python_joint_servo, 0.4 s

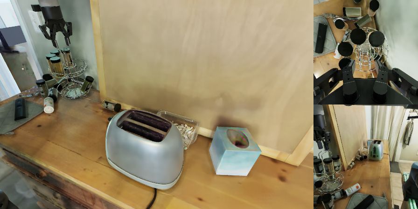R joints -174 -79 75 -88 -91 -72, 567 194 292, 4 -1 -100, 98 -21 4, 46. Camera 35 -561 526, 75 34 -57, 44 -90 5
arm.servo_j([-3.034, -1.373, 1.303, -1.539, -1.580, -1.251])
arm.gripper.move(0.046)

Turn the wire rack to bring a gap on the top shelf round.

arm.servo_j([-3.034, -1.375, 1.360, -1.596, -1.582, -1.252])
